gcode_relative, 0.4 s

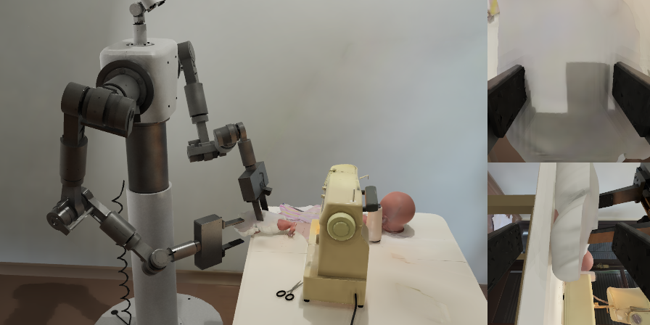R 324 -59 19, 71 70 -2, 2 1 100, 71. L 400 9 49, 25 -5 -97, -21 -98 0, 59. Camera 515 -1776 900, -10 93 -34, 99 10 0

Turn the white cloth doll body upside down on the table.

T1 G91 G1 X-0.6 Y0.3 Z-0.3 A0.1 B-0.3 C0.0 S70.5
T2 G91 G1 X0.0 Y0.0 Z0.0 A0.0 B0.0 C0.0 S19.0
